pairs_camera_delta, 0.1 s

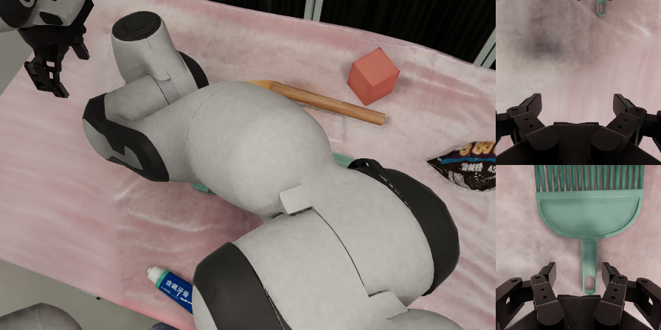R -151 -36 948, 1 48 88, -25 85 -46, 56. L -319 -165 872, 10 50 86, -25 85 -47, 84. Camera 840, 0 -48 -88

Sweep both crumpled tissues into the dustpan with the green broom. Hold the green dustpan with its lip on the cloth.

R: position x=+2 y=-10 z=-26 rotation rx=-0.2 ry=+0.0 rz=+0.0 grip=+1 | L: position x=+1 y=+2 z=+0 rotation rx=+0.0 ry=+0.0 rz=-0.2 grip=+1
